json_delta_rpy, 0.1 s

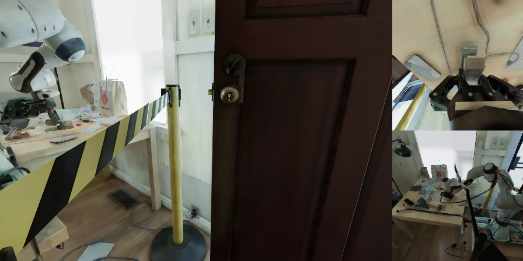R 375 547 43, 24 -9 -97, 36 93 0, 39. Camera -12 -705 325, 77 57 -28, 59 -81 -1

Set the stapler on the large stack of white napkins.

{"arm": {"grip": 0.01}}
